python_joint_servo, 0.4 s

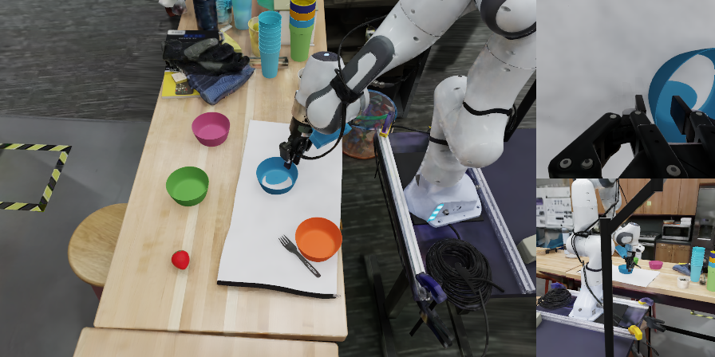R joints -2 -8 -12 -161 33 161 5, 394 -91 51, 21 16 -96, 74 62 27, 34. Camera 515 693 1012, -4 -60 -80, -100 7 0
arm.servo_j([-0.035, -0.148, -0.218, -2.814, 0.574, 2.804, 0.086])
arm.gripper.move(0.034)

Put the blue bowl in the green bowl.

arm.servo_j([-0.033, -0.141, -0.220, -2.809, 0.575, 2.800, 0.086])
